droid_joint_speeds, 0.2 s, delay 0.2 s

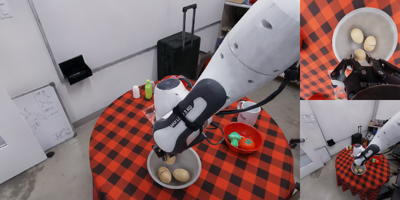R joints 23 51 -11 -105 15 153 17, 600 124 64, -2 -2 -100, 25 97 -3, 47. Camera 288 468 721, 60 -50 -63, -67 -74 -4

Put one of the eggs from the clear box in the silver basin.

[0.02, 0.04, -0.01, 0.03, -0.02, -0.01, 0.01, 0.92]
